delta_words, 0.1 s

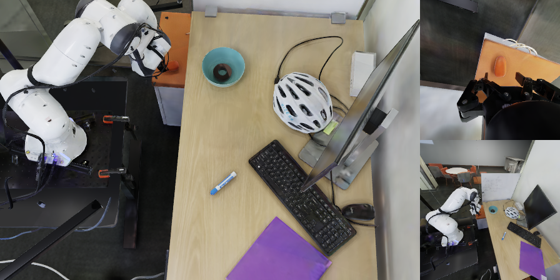R -204 1763 1018, 25 96 11, -24 -5 97, 79. Camera 1619, 0 94 34, 100 0 0

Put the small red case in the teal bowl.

R down 2 tipaway 0 open 1
